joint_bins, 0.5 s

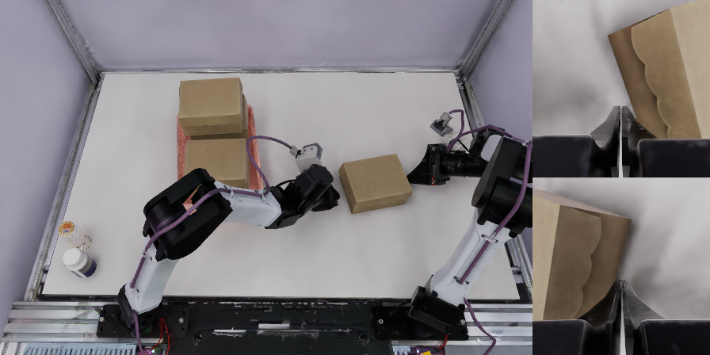R joints -27 119 73 -43 -56 -42, 362 -339 30, 38 74 -55, 43 -67 -60, 2. L joints -57 121 69 17 -15 -54, 310 -139 33, 64 -52 -56, -15 -80 58, 1. Camera -175 11 956, 50 2 -87, 1 -100 -2

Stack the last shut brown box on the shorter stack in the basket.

128 128 128 127 128 128 6 128 129 129 128 128 128 5
